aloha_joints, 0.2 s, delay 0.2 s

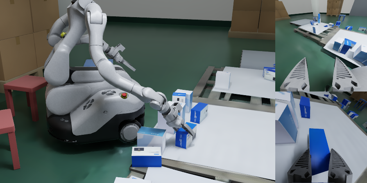R joints -56 -22 20 -64 -26 -2 43, 483 -469 73, 61 13 -78, 51 -82 26, 88. L joints 109 0 -9 -155 -4 45 -5, 337 276 306, 77 2 -63, 1 -100 -2, 119. Base. Camera -251 -1965 948, 26 90 -34, 96 -27 0
[1.898, 0.004, -0.162, -2.703, -0.070, 0.793, -0.083, 0.99, -0.972, -0.392, 0.347, -1.119, -0.455, -0.030, 0.755, 0.73, 0.000, 0.000, 0.000]

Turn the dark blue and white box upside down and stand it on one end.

[1.898, 0.004, -0.162, -2.703, -0.070, 0.793, -0.083, 0.99, -1.000, -0.390, 0.357, -1.201, -0.455, -0.077, 0.783, 0.66, 0.000, 0.000, 0.000]
